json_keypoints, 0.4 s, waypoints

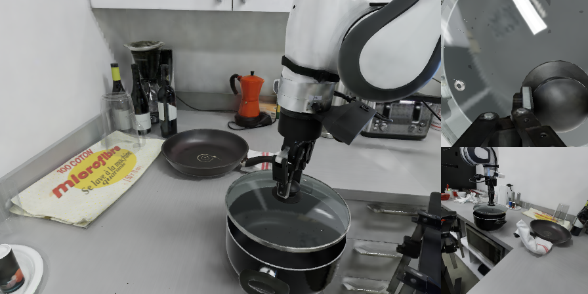R 433 101 192, 1 0 -100, 3 100 0, 47. Camera 269 539 502, 54 -71 -45, -79 -62 2
{"arm": {"points": [432.1, 101.3, 311.6, 432.3, 67.5, 191.7, 434.0, 134.8, 191.6]}}

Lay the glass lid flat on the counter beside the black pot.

{"arm": {"points": [426.1, 104.2, 326.2, 426.1, 90.4, 206.2, 426.1, 117.6, 206.2]}}
